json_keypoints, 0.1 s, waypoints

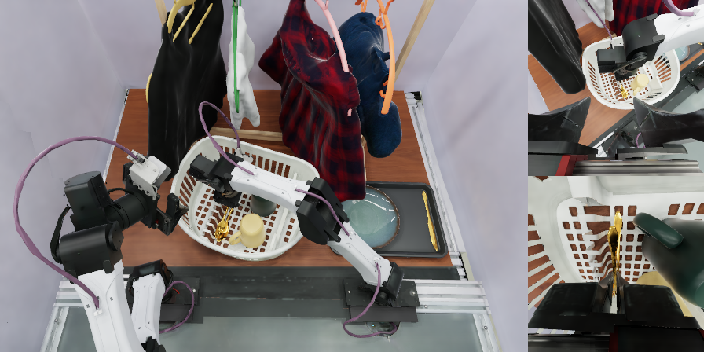R 257 131 54, 33 -4 -94, -31 -95 -7, 6. L 156 240 305, 72 -51 -47, -57 -82 0, 86. Camera -151 30 965, 48 0 -88, 1 -100 1
{"right": {"points": [217.6, 135.8, 167.5, 261.4, 143.1, 55.2, 253.2, 118.0, 53.5]}, "left": {"points": [68.7, 300.3, 361.5, 125.0, 196.1, 304.9, 186.1, 283.2, 305.3]}}

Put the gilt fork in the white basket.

{"right": {"points": [220.0, 134.2, 165.3, 263.1, 134.9, 52.9, 257.0, 115.9, 52.2]}, "left": {"points": [68.4, 299.6, 361.1, 125.1, 195.6, 304.2, 186.1, 283.8, 304.8]}}
